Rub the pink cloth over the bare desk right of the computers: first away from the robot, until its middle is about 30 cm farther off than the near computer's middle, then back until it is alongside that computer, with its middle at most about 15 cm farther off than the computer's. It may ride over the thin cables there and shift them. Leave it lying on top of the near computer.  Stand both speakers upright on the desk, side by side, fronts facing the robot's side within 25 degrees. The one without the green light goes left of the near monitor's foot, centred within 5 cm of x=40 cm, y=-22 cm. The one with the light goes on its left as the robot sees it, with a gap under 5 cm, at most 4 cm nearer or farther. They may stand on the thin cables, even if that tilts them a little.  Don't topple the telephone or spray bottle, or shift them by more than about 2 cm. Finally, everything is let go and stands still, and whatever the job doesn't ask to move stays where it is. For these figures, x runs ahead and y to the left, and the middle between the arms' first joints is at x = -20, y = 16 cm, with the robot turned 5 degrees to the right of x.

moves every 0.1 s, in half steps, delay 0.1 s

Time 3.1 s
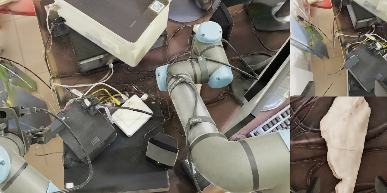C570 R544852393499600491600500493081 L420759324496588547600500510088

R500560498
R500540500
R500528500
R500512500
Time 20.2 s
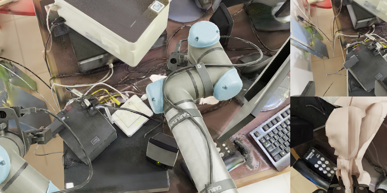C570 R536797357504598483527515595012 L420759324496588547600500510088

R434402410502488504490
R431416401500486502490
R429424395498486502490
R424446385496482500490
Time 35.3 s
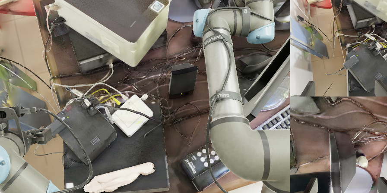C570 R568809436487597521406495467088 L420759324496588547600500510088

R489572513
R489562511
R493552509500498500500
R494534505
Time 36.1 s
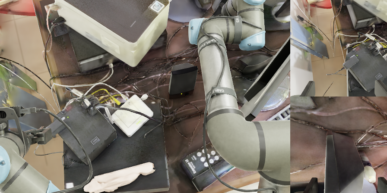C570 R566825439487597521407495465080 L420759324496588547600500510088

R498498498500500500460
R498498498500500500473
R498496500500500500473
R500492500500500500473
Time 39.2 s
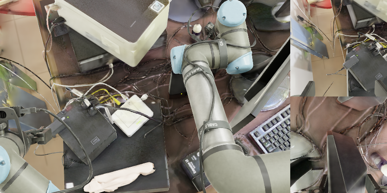C570 R562817412508598517428494569058 L420759324496588547600500510088

R481506438501560492490
R481508438503560494490
R484518441503556492490
R485524449503550494490
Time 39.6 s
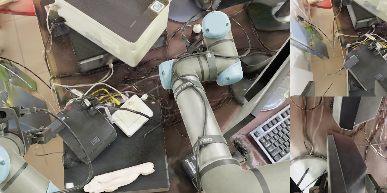C570 R559819400518598513459495591058 L420759324496588547600500510088

R491530467503534494490
R496528478504520498490
R499518492502506498490
R500512496
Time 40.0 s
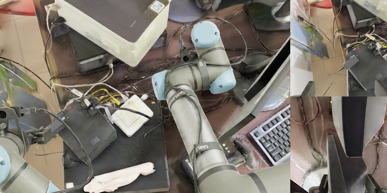C570 R557823395523597511478495597058 L420759324496588547600500510088

R498504500
R500504500
R500504500
hold
hold
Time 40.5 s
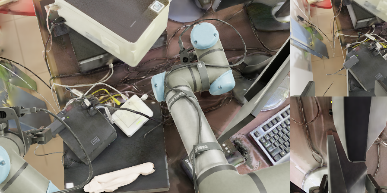C570 R557824394523597511478494597058 L420759324496588547600500510088

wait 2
R500504500
R500506500
R500504500500500500530
R500500500500500500530
R500498500500500500530
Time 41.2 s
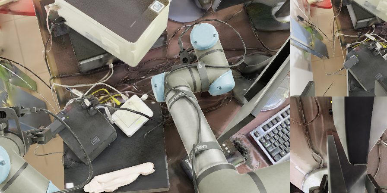C570 R557825394523597511478495597061 L420759324496588547600500510088

R500498498500500500523
R498488498500500500511
R496480498
R489458495
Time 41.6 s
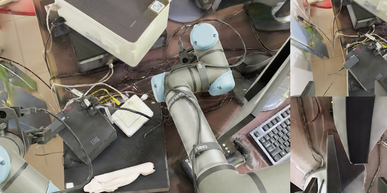C570 R557824394523597510478495597088 L420759324496588547600500510088

R485442492
R476414484
R474400481
R464386468
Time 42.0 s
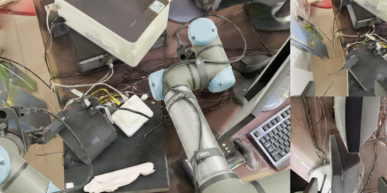C570 R554813392523597510478495597088 L420759324496588547600500510088

R461384458
R461402452
R465422455
R476452466
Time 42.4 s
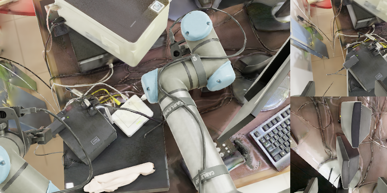C570 R547794385523597510478495597088 L420759324496588547600500510088

R483468476
R493486489
R495494494
hold
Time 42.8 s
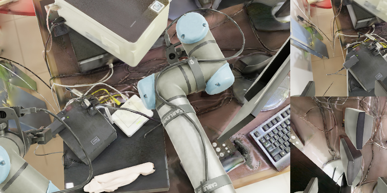C570 R544788381523597511478495597088 L420759324496588547600500510088

hold
hold
hold
hold
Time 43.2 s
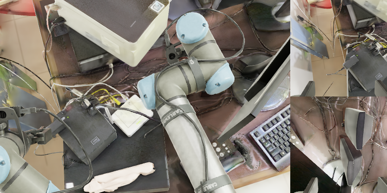C570 R544788381523597511478495597088 L420759324496588547600500510088

hold
hold
hold
hold
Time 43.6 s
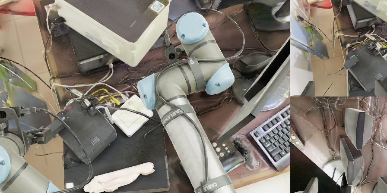C570 R544788381523597511478495597088 L420759324496588547600500510088

hold
hold
hold
hold
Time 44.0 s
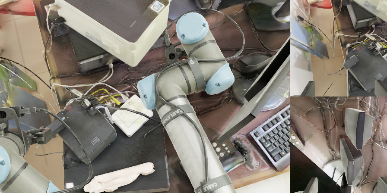C570 R544788381523597511478495597088 L420759324496588547600500510088

done
